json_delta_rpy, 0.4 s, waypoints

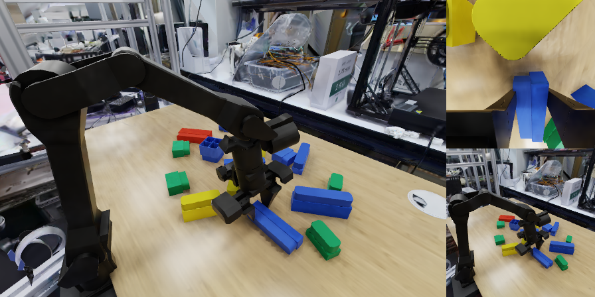R 341 -84 25, 13 -13 -98, 99 2 13, 34. Camera 110 -314 414, 44 71 -55, 84 -55 -4

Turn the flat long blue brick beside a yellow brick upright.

{"arm": {"position": {"x": -0.2, "y": -0.1, "z": 2.1}, "grip": 0.60}}
